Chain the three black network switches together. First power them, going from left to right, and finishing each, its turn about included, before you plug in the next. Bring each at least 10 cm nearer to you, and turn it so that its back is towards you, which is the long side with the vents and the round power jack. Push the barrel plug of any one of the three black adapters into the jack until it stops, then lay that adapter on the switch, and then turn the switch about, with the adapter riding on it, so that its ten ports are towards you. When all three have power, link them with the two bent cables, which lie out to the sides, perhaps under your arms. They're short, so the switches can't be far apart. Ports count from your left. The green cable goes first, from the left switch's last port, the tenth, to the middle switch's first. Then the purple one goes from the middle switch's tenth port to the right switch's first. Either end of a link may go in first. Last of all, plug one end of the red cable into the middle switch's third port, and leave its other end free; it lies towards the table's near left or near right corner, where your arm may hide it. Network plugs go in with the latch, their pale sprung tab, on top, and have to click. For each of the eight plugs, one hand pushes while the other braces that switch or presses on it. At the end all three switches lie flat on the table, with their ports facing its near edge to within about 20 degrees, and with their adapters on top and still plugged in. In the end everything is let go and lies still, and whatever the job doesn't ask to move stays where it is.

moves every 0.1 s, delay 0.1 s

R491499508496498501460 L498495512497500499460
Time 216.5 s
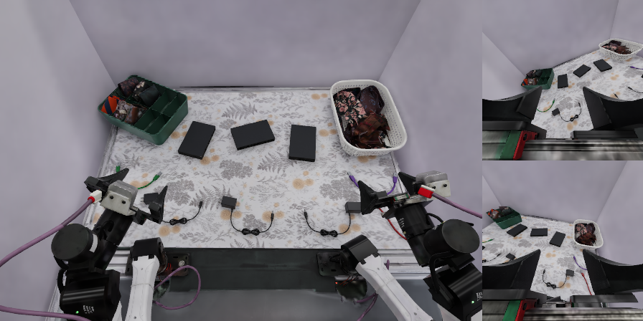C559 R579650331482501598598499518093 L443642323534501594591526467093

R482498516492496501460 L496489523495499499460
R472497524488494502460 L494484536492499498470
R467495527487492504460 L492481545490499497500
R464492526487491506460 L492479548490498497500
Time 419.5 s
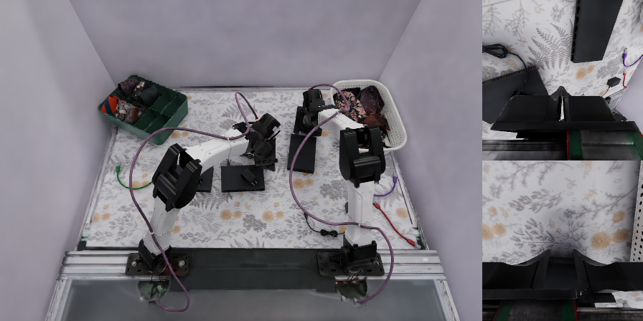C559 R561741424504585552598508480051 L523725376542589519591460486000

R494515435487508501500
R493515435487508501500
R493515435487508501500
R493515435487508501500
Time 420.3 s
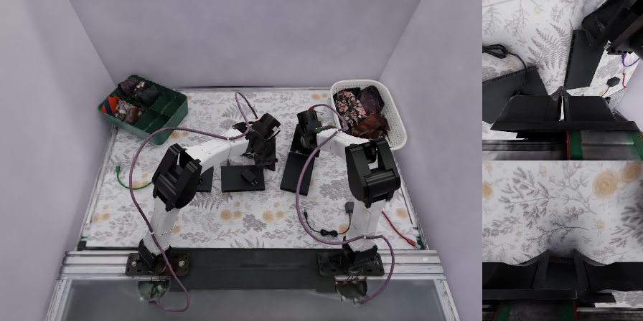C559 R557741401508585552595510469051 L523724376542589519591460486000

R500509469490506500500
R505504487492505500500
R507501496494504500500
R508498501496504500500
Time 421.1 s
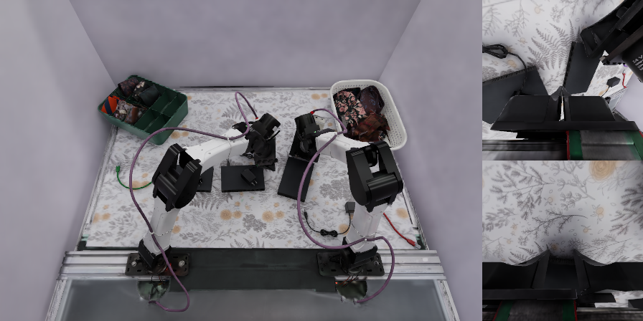C559 R557741398511586550593508465051 L523724376542589519591460486000

R503493507500502501500
R500494502
R498495499498501502500
R497495497498501502500
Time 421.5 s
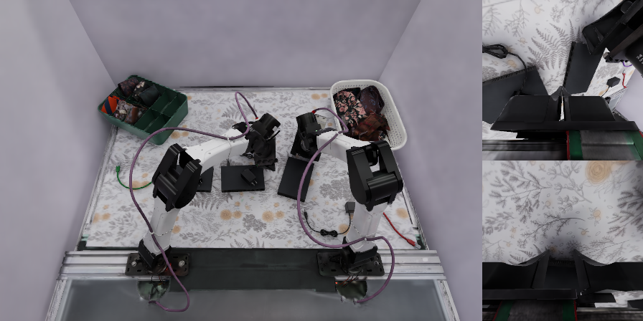C559 R558741399511586549593508465051 L523724376542589519591460486000

R497495497
R497495498
R497495498
R498495498
R498495498
R497495500
R497495502
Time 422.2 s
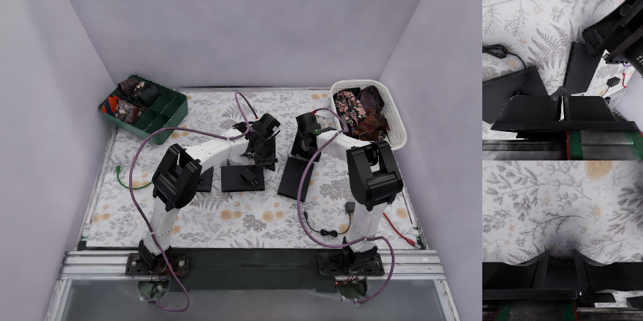C559 R558741397511588547593508464051 L523724376542589519591460486000

R497495503
R499496503
R499497503
R500497503
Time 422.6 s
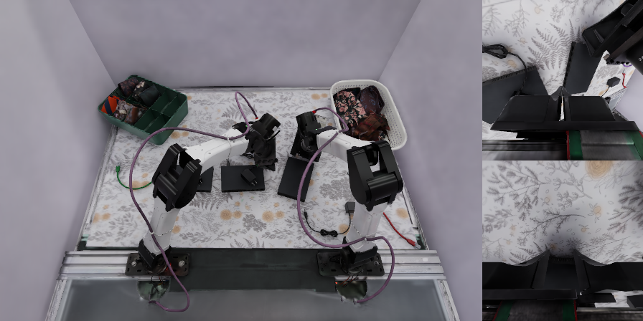C559 R558740398510588547593509463051 L523724376542589519591460486000

R499497503
R499497502
R499497502
R500498502
R500498502
R500498502
R500498502
R500498502
R500498502
R500498502
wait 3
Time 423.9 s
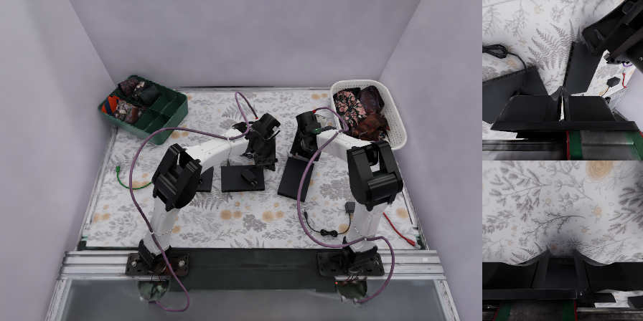C559 R558740398510587547593509463051 L523724376542589519591460486000

R502494503500500500460 L502502503499503497500
R503490505500500500460 L505504506498505494500
R504480508500500500460 L509507512497509489500
R507473507499500500486 L514511518497513484500
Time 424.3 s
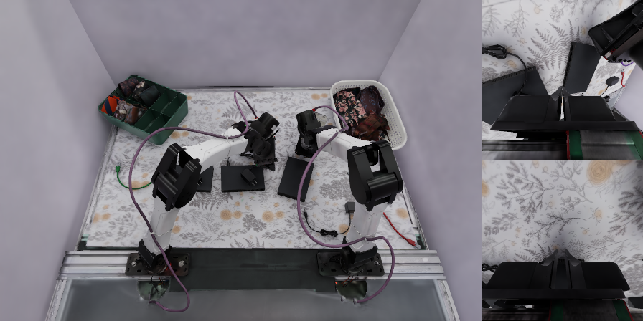C559 R557737401509586550592511464007 L523724377545587518589457485000

R509470494497497501493 L518517520497516481500
R509469480496494502500 L520522518496518480500
R509479461496489503500 L519523510497515484500
R508489449496485505500 L518521505498512487500
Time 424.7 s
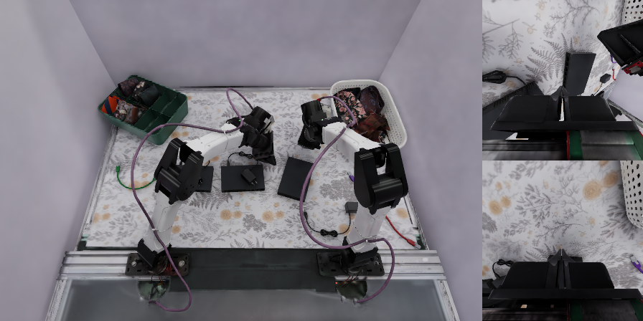C559 R558725402506584554593515466000 L526728384560580509579443479000

R508504442495483505500 L516518500500509491500
R507513443495482506500 L513518498500507493500
R504514447498481507500 L509520498500505496500
R502514451499480508500 L507523497500504497500
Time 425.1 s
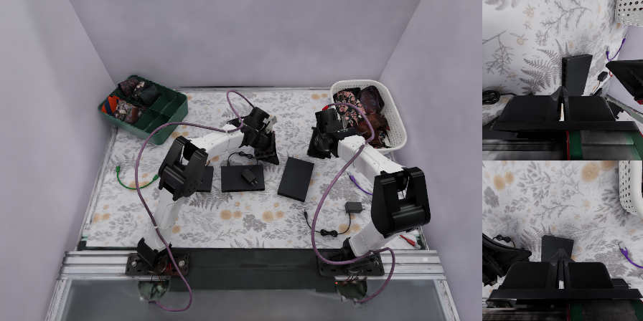C559 R561724385493585552595521478000 L529730386566575507574438475000

R501515452502480509500 L504526495499504499500
R500517455503479509500 L503529494498504500500
R499522457503480509500 L502531492497504500500
R497526464503482508500 L502529491497504500500
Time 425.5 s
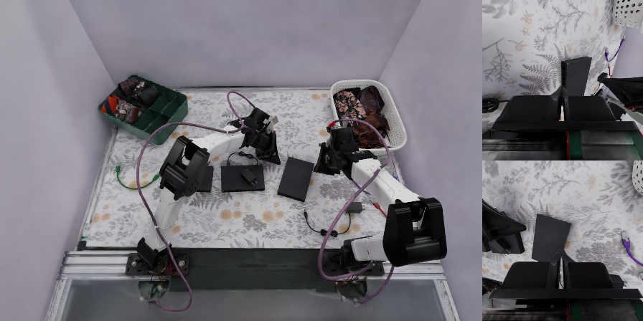C559 R563726372479582554596529494000 L530732387566574507573437474000

R495527473503485507500 L501524491497503500500
R495528478502487506500 L501520492498503500500
R495522485501490504500 L501518492498503500500
R495520491501492503500 L501519491498503500500
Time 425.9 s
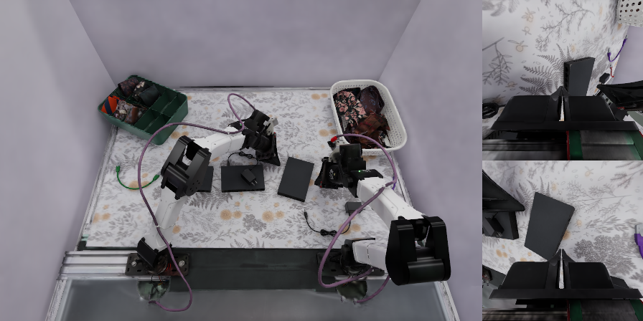C559 R562732365470579553594534504000 L530734387567574507573437474000

R495518495500494502500 L501519491497503500500
R496520496499495502500 L501517492497503501500
R497520494498496501500 L501512494498502501500
R497522493496497501500 L501505497
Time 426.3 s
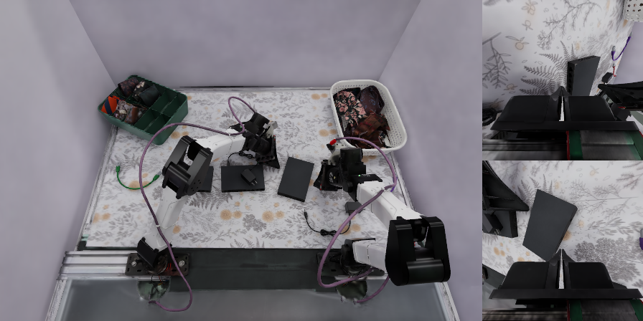C559 R561733366467576556594535508000 L529739385566575504573437474000

R497524492495498501500 L501498499
R497525492495498501500 L501497500
R497526491495498501500 L501497500
R498522490495498501500 L500497500
